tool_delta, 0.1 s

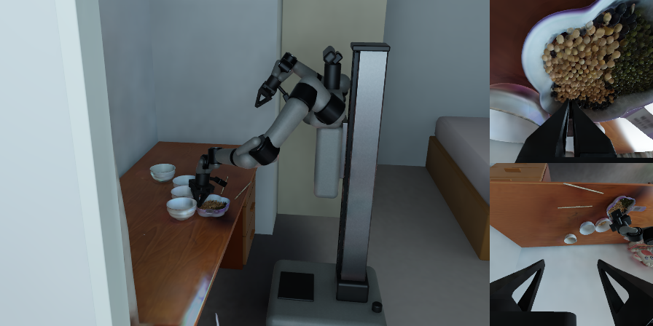R 59 471 2045, -57 82 1, -11 -7 -99, 89. L -184 815 1754, -15 98 -9, 56 1 -83, 5. Camera 845, 0 34 94, 100 0 0

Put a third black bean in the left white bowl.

L499501496500500500495
